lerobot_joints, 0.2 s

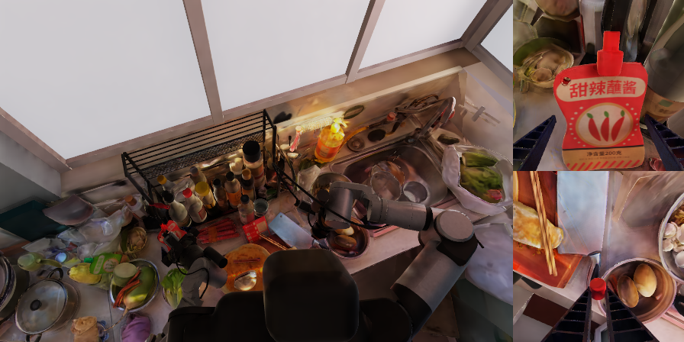R joints -81 -70 69 -123 -88 82 -69, 311 -176 187, 5 7 -100, 79 -62 0, 16. L joints 7 30 -23 -124 -38 84 9, 339 393 88, 60 63 -49, 73 -68 2, 103. Camera 40 55 1202, 46 -1 -89, -5 -100 -2
{"right_j1.pos": -81.4, "right_j2.pos": -70.3, "right_j3.pos": 68.6, "right_j4.pos": -123.1, "right_j5.pos": -88.5, "right_j6.pos": 81.7, "right_j7.pos": -68.5, "right_grip.pos": 16, "left_j1.pos": 7.2, "left_j2.pos": 29.6, "left_j3.pos": -22.7, "left_j4.pos": -123.7, "left_j5.pos": -37.5, "left_j6.pos": 83.5, "left_j7.pos": 9.2, "left_grip.pos": 100}

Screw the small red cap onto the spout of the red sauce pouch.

{"right_j1.pos": -81.4, "right_j2.pos": -70.3, "right_j3.pos": 68.6, "right_j4.pos": -123.1, "right_j5.pos": -88.5, "right_j6.pos": 81.7, "right_j7.pos": -68.5, "right_grip.pos": 1, "left_j1.pos": 7.1, "left_j2.pos": 29.5, "left_j3.pos": -22.9, "left_j4.pos": -122.3, "left_j5.pos": -38.3, "left_j6.pos": 82.5, "left_j7.pos": 8.2, "left_grip.pos": 100}
